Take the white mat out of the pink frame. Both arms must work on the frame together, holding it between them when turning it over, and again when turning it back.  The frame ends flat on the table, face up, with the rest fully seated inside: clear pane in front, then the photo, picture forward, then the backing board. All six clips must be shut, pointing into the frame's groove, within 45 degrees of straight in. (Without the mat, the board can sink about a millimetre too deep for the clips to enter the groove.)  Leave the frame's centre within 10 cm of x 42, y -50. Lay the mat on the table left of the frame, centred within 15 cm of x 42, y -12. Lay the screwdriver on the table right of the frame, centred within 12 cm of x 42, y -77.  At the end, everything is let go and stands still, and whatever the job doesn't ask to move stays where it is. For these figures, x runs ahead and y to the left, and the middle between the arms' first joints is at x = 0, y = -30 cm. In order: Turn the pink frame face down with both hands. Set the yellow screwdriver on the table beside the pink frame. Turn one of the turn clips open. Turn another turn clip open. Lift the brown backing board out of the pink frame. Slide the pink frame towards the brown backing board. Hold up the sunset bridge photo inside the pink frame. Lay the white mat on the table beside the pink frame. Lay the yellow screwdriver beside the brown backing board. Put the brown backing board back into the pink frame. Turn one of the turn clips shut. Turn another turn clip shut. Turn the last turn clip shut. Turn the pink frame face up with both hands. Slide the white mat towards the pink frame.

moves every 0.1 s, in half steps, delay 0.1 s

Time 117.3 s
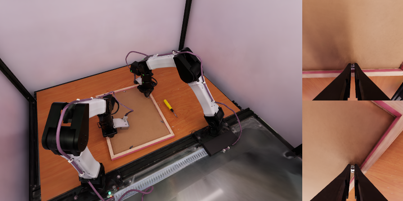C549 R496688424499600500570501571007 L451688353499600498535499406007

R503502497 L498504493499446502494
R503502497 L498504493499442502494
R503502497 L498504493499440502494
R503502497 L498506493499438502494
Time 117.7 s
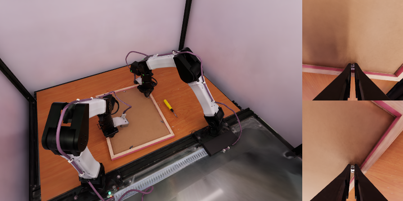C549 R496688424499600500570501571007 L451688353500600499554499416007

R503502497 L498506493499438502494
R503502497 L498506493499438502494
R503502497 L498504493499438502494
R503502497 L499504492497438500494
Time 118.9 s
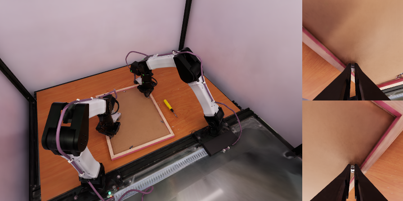C549 R496688424499600500570501571007 L451688354500600499598500478007

R503502497 L499506492497438500494
R503502497 L501504493497438500494
R503502497 L501504493497438500494
R503502497 L501504493497438500494
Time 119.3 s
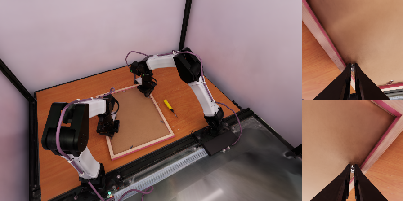C549 R496688424499600500570501571007 L452688354500600499600500504007

R503502497 L501504493499438502494
R503502497 L501504493499452502494
R503502497 L501506493497468500494
R503502497 L501506493497482500494
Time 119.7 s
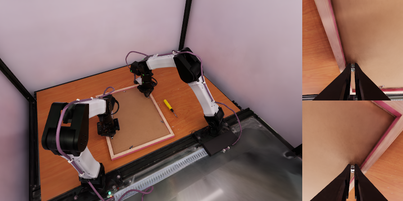C549 R496688424499600500570501571007 L452688354500600499596501528007

R503502497 L501504493497488500494
R503502497 L501504493497492500494
R503502497 L501504493497492500494
R503502497 L501504493499494502494
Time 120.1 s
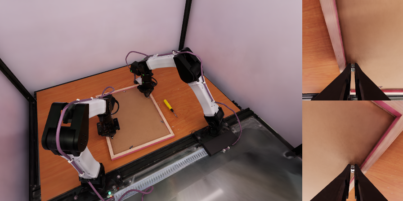C549 R496688424499600500570501571007 L452688354500600499595501532007

R503502497 L501504493499494502494
R503502497 L501506493497494500514
R503502497 L501506493
R503502497 L501504493
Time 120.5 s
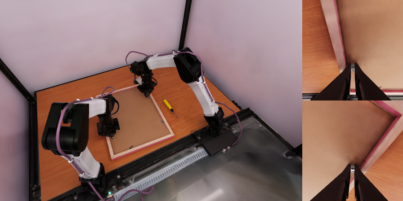C549 R496688424499600500570501571007 L452688354500600499595501532013

R503502497 L502506494498496499491
R503502497 L501506493497496500491
R503502497 L499504492497494500494
R503502497 L498504493496494502500
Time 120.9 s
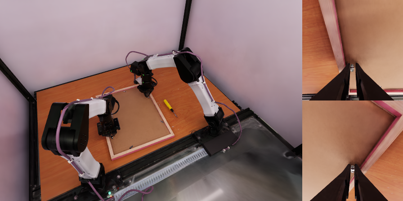C549 R496688424499600500570501571007 L452688354500600500595500532011

R503502497 L498504493497494503500
R503502497 L498504493
R503502497 L500506494513494506500
R503502497 L500506494527494512500
R503502497 L499506492540494515500
R503502497 L498506496543494518500
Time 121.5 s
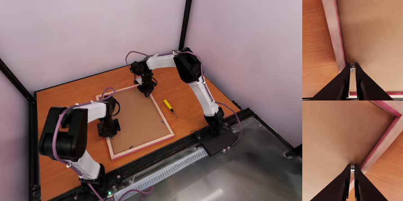C549 R496688424499600500570501571007 L452688354497600509595500532011

R503502497 L498506496541494516500
R503502497 L498506496541494516500
R503502497 L498506496528492510500
R503502497 L498508496515492504500
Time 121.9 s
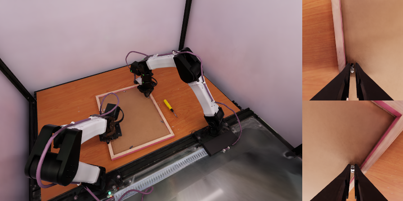C549 R496688424499600500570501571007 L452687354488594533595502531011

R503502497 L498508496503492500500
R503502497 L498510493497494497500
R503502497 L498510493497494497500
R503502497 L498510493497494497500
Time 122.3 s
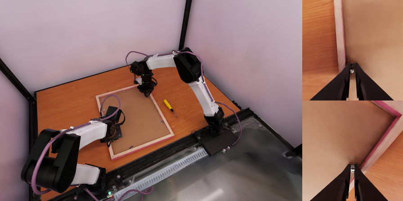C549 R496688424499600500570501571007 L452687354486592536595502532011

R503502497 L498510493497494497500
R503502497 L498510493497494497500
R503502497 L498510493497494497490
R503502497 L498510493497494497490
R503502497 L501504493498494496494
R503502497 L502504491498494496494
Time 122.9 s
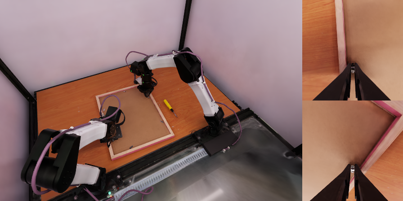C549 R496688424499600500570501571007 L452687354485592536595503532007

R503502497 L501504493497494497494
R501488496 L499488492497494497494
R502474494498498499494 L499474492497496497494
R500458494 L499458492498496496494
R501442496 L500442494498496496494
R498430499 L500432497500494497494
R498420506 L497430503501494498494
R493426512507498504494 L495442509504494501494
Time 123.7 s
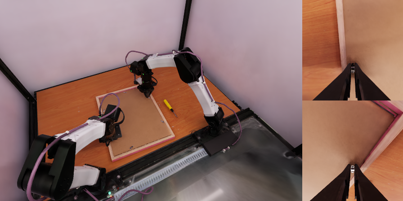C549 R497685421501600496570502572007 L452683351487594533595502531007

R494438513509498505494 L495456512506494500494
R494448513509498505494 L495466512507494501494
R493450515509498505494 L494470513507494501494
R491450516510498506494 L493470515509494502494
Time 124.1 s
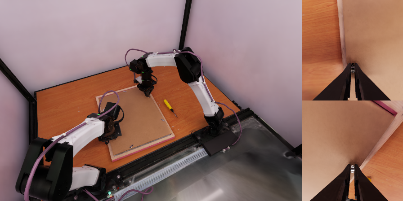C549 R497683421502600494570503572007 L453680351488594532595502531007

R491450516510498506494 L494470516509494502494
R491454516510498506494 L493472515509494502494
R493462515510500506494 L494480513509494502494
R494474510508500506494 L494488510506496502494
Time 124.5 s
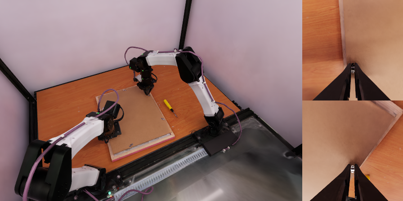C549 R497679422501600496570502572007 L452678352487593533595502532007

R494488508505500504494 L498496506
R493498505
R493502502 L503504500
R493504502 L501504498
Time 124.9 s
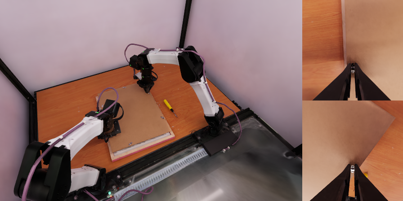C549 R497677423500600499570501572007 L452676353486592535594502534007

R496504502 L501504498
R497504500 L501504498
R497504500 L501504498
R497504500 L501504498
R497504500 L500504500
R497504500
R497502500
R497504500
R497502500
R497502500
R497502500
R498504499
R498504499 L503502497
R525504511 L529502509498504499494
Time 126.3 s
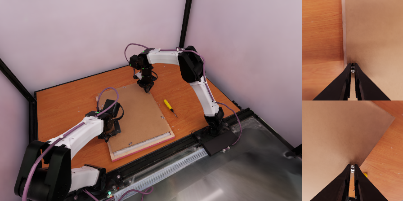C549 R497676423500600499570500572007 L452676353485592535594502535007

R553506524 L556502521498508499494
R575506532 L578500532498508499494
R590500533 L587494539501512498494
R590486533502494501494 L583490544506512500494
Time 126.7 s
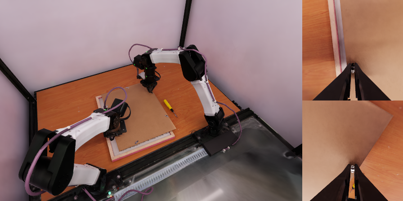C549 R503679427501600497571501571007 L460678355488594533596502529007

R585484532503492503494 L577488541506512500494
R588486532503490503494 L579490540504518501494
R589492531502490501494 L580492538503522500494
R583492528502490501494 L575492535503524500494
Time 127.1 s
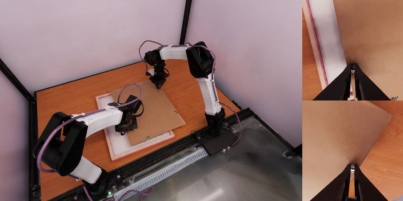C549 R516678433501600498571501571007 L473678362492593535598502519007

R582494530502490501494 L578492534503530500494
R585494529500492500494 L582492533502536501494
R573496522500492500494 L570492525500532500494
R576496522500492500494 L575492526500536500494
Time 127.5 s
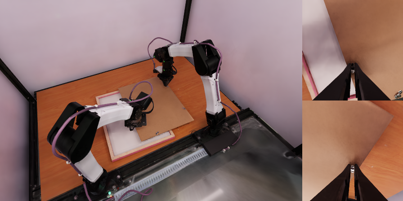C549 R528678439500600499569501572007 L485678368496593537600502505007

R579498522500492500494 L576494525500540500494
R567496517500492500494 L564494520500534500494
R573496519500492500494 L571494521498538499494
R575496519498492499494 L576494522497542500494
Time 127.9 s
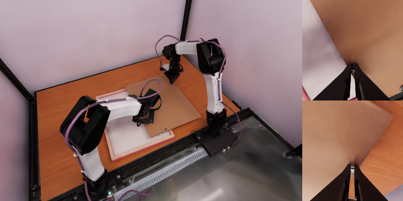C549 R538678445500600499568501573007 L495678373502593538599502489007

R565496513498494499494 L564494517497534500494
R571498515498494499494 L571494518497538500494
R572498516498492499494 L575494516497540500494
R562498513498492499494 L565494513497536500494
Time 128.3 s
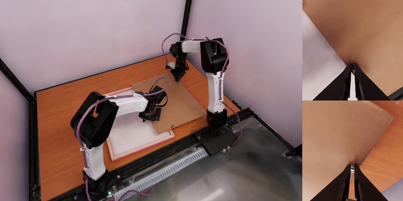C549 R547678449500600499568501573007 L505678377508592537597502474007

R570498517498492499494 L572494516497538500494
R567498520498490499494 L575494516497540500494
R564498520498490499494 L574494515497538500494
R572500524497492500494 L581494518497538500494
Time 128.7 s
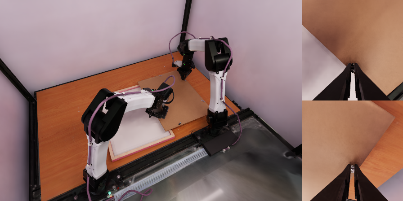C549 R558677454499600500568500574007 L515678382514592536591503459007

R573506522496490499494 L584494515496536499494
R576510522493490499494 L587494515493536499494
R579514522491490498494 L591494516493532499494
R579514522491490498494 L591494516491530498494
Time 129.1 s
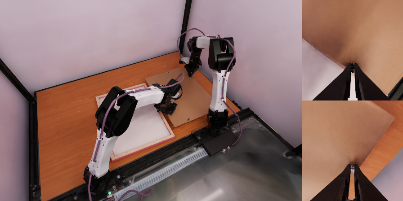C549 R570676460499600502567499574007 L527678388518592534584504445007

R577512520490490499494 L589494515491526498494
R578520519490492499494 L589500515493522499494
R578526516490492499494 L586504512493516499494
R572530511490492499494 L580508507491512498494
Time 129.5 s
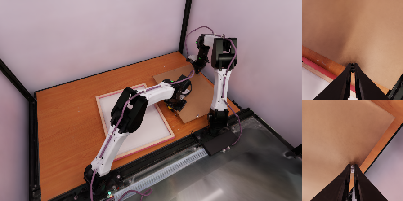C549 R583677467500600503567498575007 L541679394522592532577504437007

R547528500489492501494 L554504498491508498494
R522538492489492501494 L529516490493506499494
R506546487490492502494 L511522483493504499494
R502552486492494501494 L507530482493502499494
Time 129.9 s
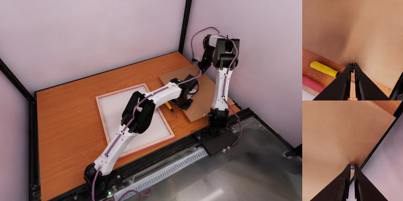C549 R591679470500600502566498575007 L549682397523592531575503434007

R500554484492496501494 L507536482493502499494
R499556486492496501494 L506538484493502499494
R500554484492498501494 L509536484494502500494
R500550484492498501494 L509532484494502500494
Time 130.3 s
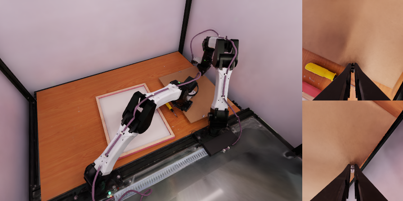C549 R591683470500600502565499576007 L549685397523592530575503434007

R500548484493498502494 L507530482494502500494
R500548484493498502494 L507530482494502500494
R501546483493498502494 L506528484494502500494
R501540483493498502494 L506522484494502500494
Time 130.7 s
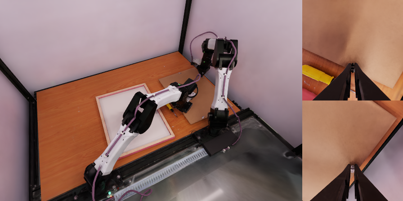C549 R591686470500600501564499576007 L549688397523593530575503434007

R501534483493498502494 L506516484
R501528483492498501494 L506512484
R501528483492498501494 L506512484
R501528483493498502494 L504512485
R501528483493498502494 L504512485
